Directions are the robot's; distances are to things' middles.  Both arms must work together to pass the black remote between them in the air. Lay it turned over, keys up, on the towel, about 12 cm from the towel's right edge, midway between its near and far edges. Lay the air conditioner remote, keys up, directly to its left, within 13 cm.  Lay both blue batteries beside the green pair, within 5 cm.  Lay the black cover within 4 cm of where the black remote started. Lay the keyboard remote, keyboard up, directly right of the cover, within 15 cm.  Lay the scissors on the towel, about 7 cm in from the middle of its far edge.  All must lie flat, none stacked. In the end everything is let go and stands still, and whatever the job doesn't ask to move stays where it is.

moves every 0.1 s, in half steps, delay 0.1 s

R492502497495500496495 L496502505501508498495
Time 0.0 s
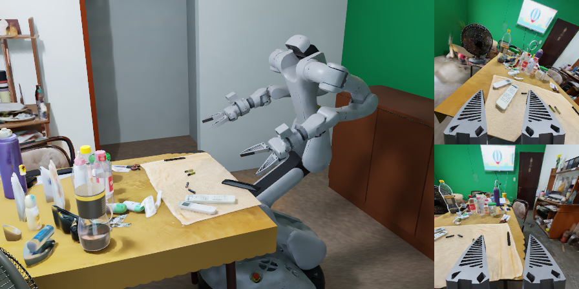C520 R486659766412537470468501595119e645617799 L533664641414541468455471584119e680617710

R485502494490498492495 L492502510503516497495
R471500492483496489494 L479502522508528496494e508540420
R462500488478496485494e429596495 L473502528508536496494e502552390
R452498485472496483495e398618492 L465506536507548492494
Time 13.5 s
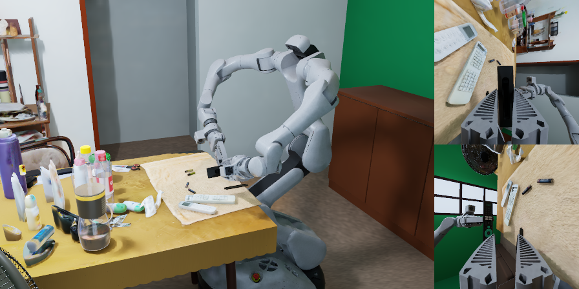C520 R509680681525537411485593534059e513608825 L508673656456531585487405528042e585580609

R502488535463500480500 L493518612548498520500
R501488532465500481500 L491520612544498518500e466620534
R502488522469500484500e518548485 L489520598524500509500e493578519
R504492518474500488500e516546485 L503534584508500496500
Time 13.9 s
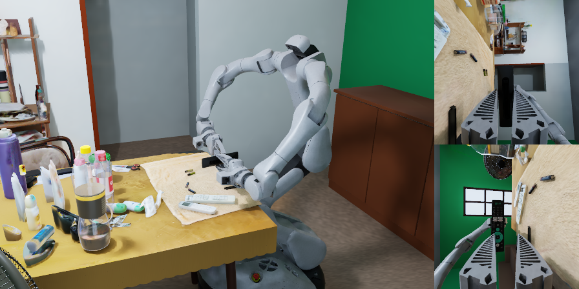C520 R507676687527509404495600509059e517615825 L503673676453500588501400500041e579596613

R510500514484498490500 L493514559
R508500507492498493500 L490504539
R504494500 L492504523
R503496499 L494504517
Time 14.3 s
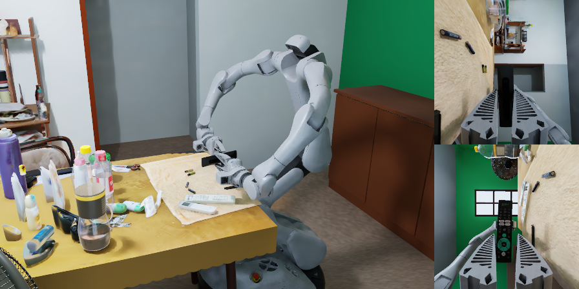C520 R508676689528501404500600501059e519620823 L501674685452500588500400500041e580600613

R501496498 L497504509e506504500
R501496496 L500502504e507504498
R503496497 L511510504
R503498497 L509510505
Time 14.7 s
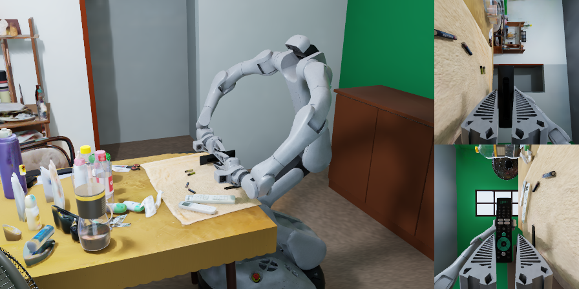C520 R508676689528501404500600501059e519620823 L500674685452499588501400500041e580601613

L509510505
L508508503
hold
hold
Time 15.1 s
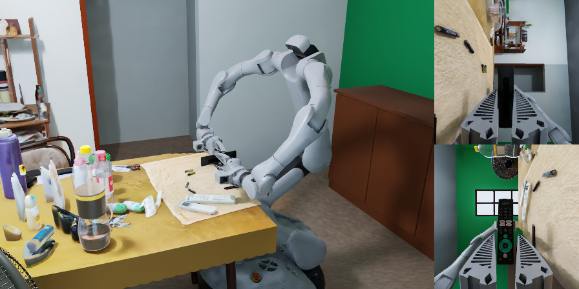C520 R509675689528501404500600501059e519620823 L501675686452500588500400500041e580601613

hold
hold
R500498500498500499495
R500500500498500499495
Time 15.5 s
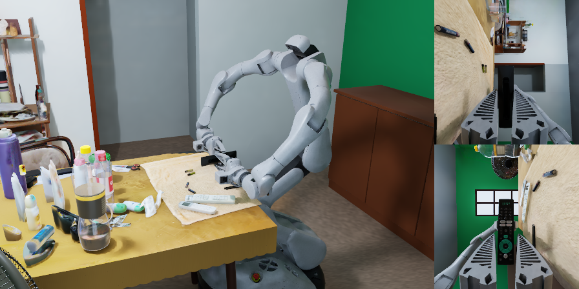C520 R509675689528500404501600500058e519620823 L501675686453500588499400500041e580601613

R499500502500500500494
R499500502499500502494
R499500502499500502494
R498498499500502500494
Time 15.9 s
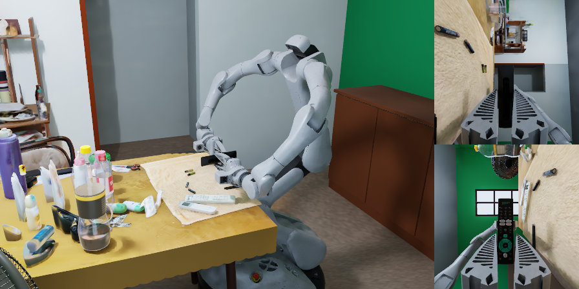C520 R509675689529500404501600500048e519620823 L501675686453500588500400500041e580601613

R498500499500502500494
R498500499500502500494
R498500499500500500494
R498500499500500500495
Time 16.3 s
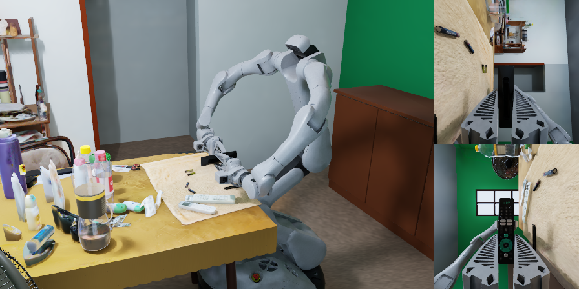C520 R509675689528500404500600500044e519620823 L501675686452500588500400500041e580601613

R497500501500500500495
R497500501500500500507
hold
hold
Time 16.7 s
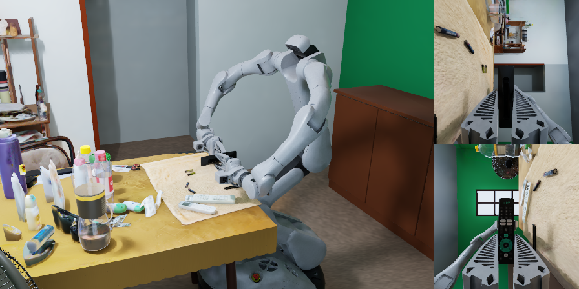C520 R509675689528500404501600500044e519620823 L501675686452500588500400500041e580601613

hold
L501500503500500500529
L501498503500500500529
R496498518504500501500 L507502486498500499517
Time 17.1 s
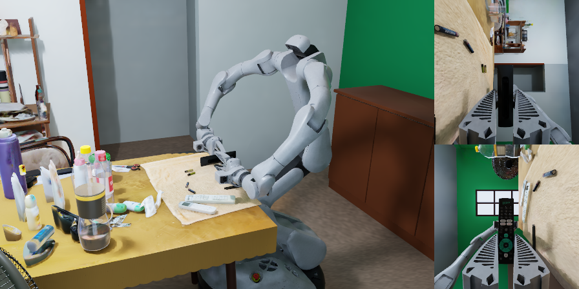C520 R509675689528500404500600500044e519619824 L501674686453500588500400500067e580600613

R491500535506500502500 L514504469494502498500
R479502552520500509500 L520508463480504497500
R471508562534502517500 L516506461468506495500e549444471
R449502569545504523500 L509504452455508494500e553430471
